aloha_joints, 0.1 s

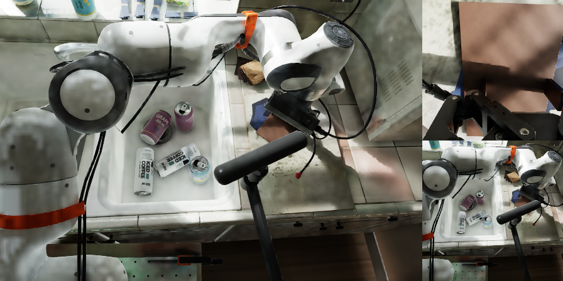R joints 4 61 -77 -90 61 104 -43, 446 -526 20, 0 -6 -100, 61 79 -5, 76. Camera 29 -212 740, 42 -11 -90, -1 -99 11
[0.071, 1.057, -1.349, -1.570, 1.062, 1.817, -0.742, 0.87]

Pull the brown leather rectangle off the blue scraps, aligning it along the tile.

[0.044, 1.040, -1.346, -1.645, 1.050, 1.838, -0.977, 0.87]
